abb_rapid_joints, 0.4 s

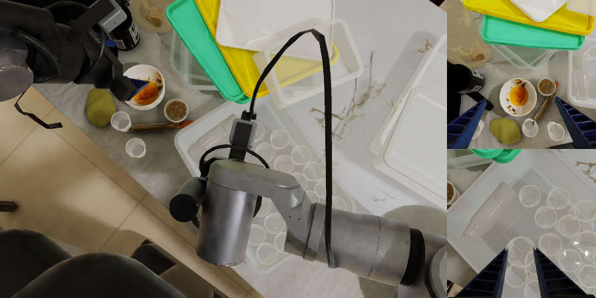R joints -86 -30 85 -118 -50 79 1, 312 34 87, 39 16 -90, 38 -93 0, 40. L joints -3 38 25 -138 53 101 86, 345 312 178, 55 -16 -82, -27 -96 1, 103. Camera 186 -15 821, 19 13 -97, 57 -82 0
T_ROB_R: MoveAbsJ [-86.2,-30.3,85.3,-118.2,-49.7,79.4,1.5], vmax, fine, tool0;
T_ROB_R: g_MoveTo 39.9;
T_ROB_L: MoveAbsJ [-2.8,37.8,25.3,-138.4,53.0,100.6,86.2], vmax, fine, tool0;
T_ROB_L: g_MoveTo 103.4;

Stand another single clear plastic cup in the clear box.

T_ROB_R: MoveAbsJ [-84.9,-29.1,87.0,-116.3,-47.6,78.0,1.1], vmax, fine, tool0;
T_ROB_R: g_MoveTo 37.6;
